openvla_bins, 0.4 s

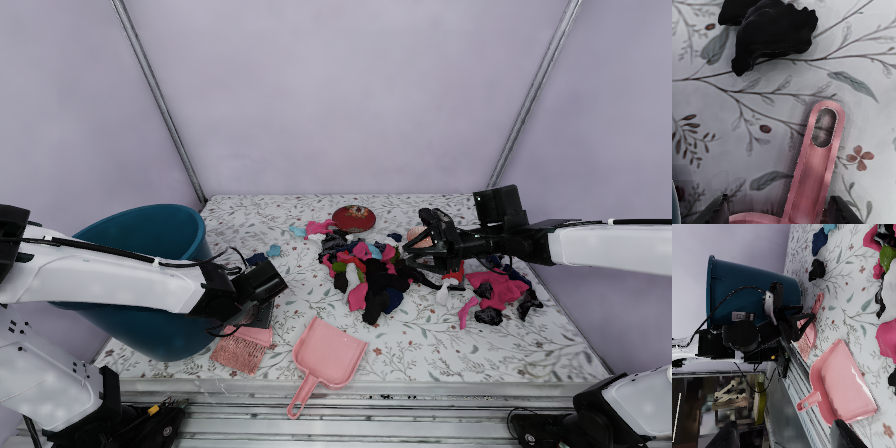R 156 65 514, -95 21 21, 30 61 74, 49. L -201 214 609, -10 36 93, 99 16 5, 54. Camera 579, -1 -77 -64

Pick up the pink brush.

128 128 128 128 128 128 129 129 133 134 128 129 128 143
